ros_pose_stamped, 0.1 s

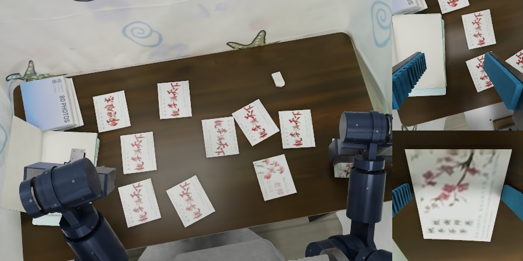R 298 -440 17, -1 -7 -100, 22 97 -6, 92. L 353 228 223, 36 -10 -93, -26 -97 0, 56. Camera 82 31 1211, 31 -6 -95, -18 -98 0
right_pose: {position: {x: 0.2980, y: -0.4397, z: 0.0171}, orientation: {x: 0.110, y: 0.993, z: -0.033, w: 0.001}}
right_gripper: {position: 0.0920}
left_pose: {position: {x: 0.3527, y: 0.2278, z: 0.2226}, orientation: {x: 0.974, y: -0.128, z: 0.186, w: 0.025}}
left_gripper: {position: 0.0557}

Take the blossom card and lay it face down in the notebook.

right_pose: {position: {x: 0.2976, y: -0.4417, z: 0.0172}, orientation: {x: 0.108, y: 0.994, z: -0.032, w: -0.001}}
right_gripper: {position: 0.0910}
left_gripper: {position: 0.0551}
